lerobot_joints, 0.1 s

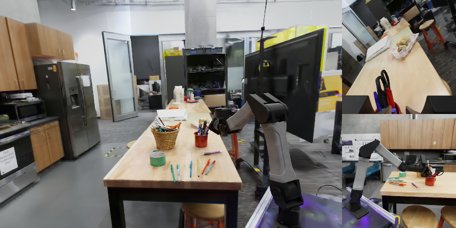R joints -32 107 67 31 20 36, 455 -325 112, 61 -78 -14, -70 -45 -55, 23. Camera -58 659 425, 63 -75 -19, -77 -64 -4
{"j1.pos": -32.2, "j2.pos": 106.5, "j3.pos": 67.3, "j4.pos": 30.8, "j5.pos": 19.6, "j6.pos": 36.3, "grip.pos": 32}

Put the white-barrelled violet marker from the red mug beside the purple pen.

{"j1.pos": -31.3, "j2.pos": 106.7, "j3.pos": 68.0, "j4.pos": 29.6, "j5.pos": 19.7, "j6.pos": 37.2, "grip.pos": 31}
